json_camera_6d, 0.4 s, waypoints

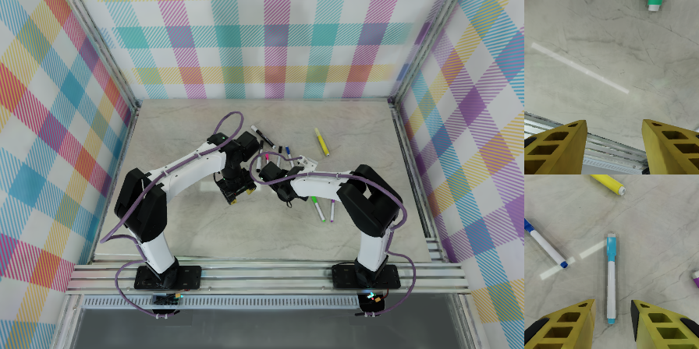R 145 24 1013, 40 -16 90, 84 45 -29, 28. L -67 68 921, 13 56 82, 84 -50 21, 44. Camera 952, -1 -50 -87
{"right": {"position": [0.145, 0.024, 1.013], "rotation": [0.361, -0.878, -0.314, 0.843, 0.452, -0.293], "gripper": 0.028}, "left": {"position": [-0.067, 0.068, 0.921], "rotation": [-0.531, -0.655, 0.538, 0.837, -0.503, 0.215], "gripper": 0.044}}

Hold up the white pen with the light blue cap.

{"right": {"position": [0.145, 0.024, 1.013], "rotation": [0.370, -0.875, -0.313, 0.841, 0.459, -0.288], "gripper": 0.027}, "left": {"position": [-0.067, 0.080, 0.910], "rotation": [-0.542, -0.612, 0.576, 0.833, -0.482, 0.272], "gripper": 0.043}}
